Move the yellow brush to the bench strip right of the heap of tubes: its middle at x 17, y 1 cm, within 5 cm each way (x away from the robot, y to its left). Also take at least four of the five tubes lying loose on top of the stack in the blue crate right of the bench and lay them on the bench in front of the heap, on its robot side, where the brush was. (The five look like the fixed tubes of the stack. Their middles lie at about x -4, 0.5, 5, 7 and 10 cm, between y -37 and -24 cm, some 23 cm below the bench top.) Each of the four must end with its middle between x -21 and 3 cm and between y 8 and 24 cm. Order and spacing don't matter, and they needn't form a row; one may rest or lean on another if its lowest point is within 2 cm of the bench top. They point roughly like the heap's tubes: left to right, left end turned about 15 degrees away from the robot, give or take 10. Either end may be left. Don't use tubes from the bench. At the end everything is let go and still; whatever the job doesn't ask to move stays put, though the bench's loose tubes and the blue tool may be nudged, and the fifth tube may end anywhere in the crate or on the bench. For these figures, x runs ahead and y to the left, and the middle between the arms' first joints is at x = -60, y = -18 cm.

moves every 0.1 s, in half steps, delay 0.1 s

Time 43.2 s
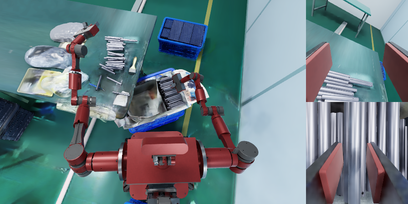C570 R537828412452587510467472590023e590755329 L393700473527526593588455487051e376722337

R499508503
R499506503
R499506503
R499506503
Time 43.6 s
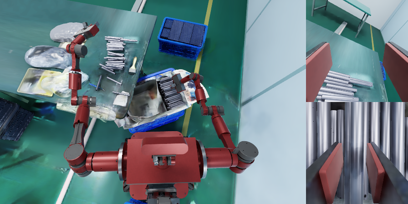C570 R537830413452587509467472590023e590754330 L393700473527526593588455487051e376722337

R499504503
R499504503
R499506503500502500500
R498506501
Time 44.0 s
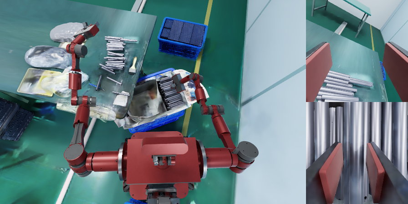C570 R537832413453588510467472590023e589753330 L393700473527526593588455487051e376722337

R498506501
R498506501
R499504503
R499504503
